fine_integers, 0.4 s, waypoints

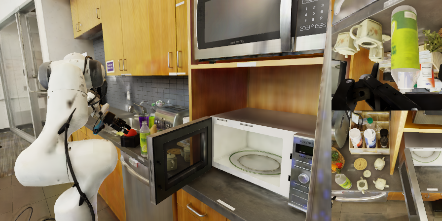R 522 388 161, 53 -62 -57, 76 66 0, 86. Camera -231 -559 504, 74 65 -19, 65 -76 -4
52246,38833,16135,9212,20244,-4846,8573

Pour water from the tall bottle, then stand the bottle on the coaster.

53752,38452,15941,9121,19740,-5119,8615
